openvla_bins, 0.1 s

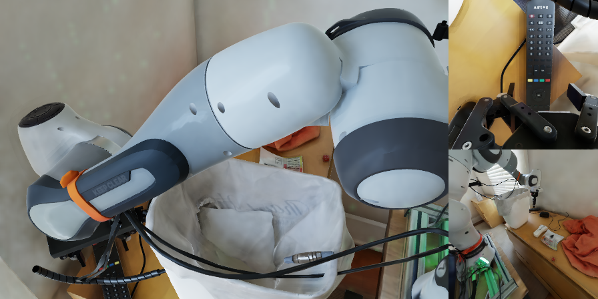R -243 216 743, 7 78 62, -92 30 -27, 83. Camera 744, 0 -70 -71

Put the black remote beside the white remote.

127 133 133 128 127 128 240
